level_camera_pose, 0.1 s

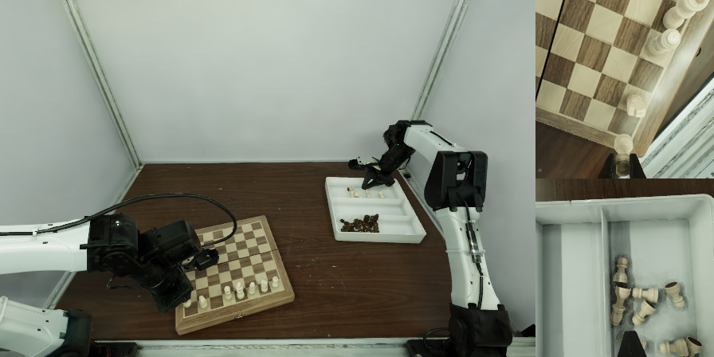R 338 584 674, -46 89 3, 8 1 100, 0. L -191 560 276, 18 97 14, 62 0 -79, 12. Camera 656, 0 63 78, 100 1 0
R584646418454589503508501600000 L452640319518597514562500421012

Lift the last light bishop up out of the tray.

R584647418454589502506500600000 L453642320519597514562500421000
